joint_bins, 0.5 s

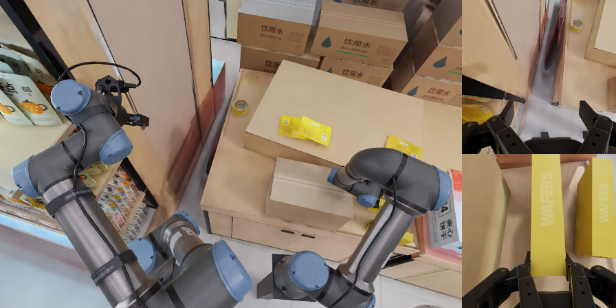R joints -119 -142 -108 -14 65 73, 406 -777 117, -11 -42 -90, -97 25 0, 41. L joints -46 -55 -109 -85 70 40, 380 331 702, 48 -3 -88, -2 -100 2, 88. Camera -129 -18 1364, 53 2 -85, 6 -100 2

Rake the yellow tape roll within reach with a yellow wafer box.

142 191 118 78 140 138 5 128 128 128 128 128 128 255
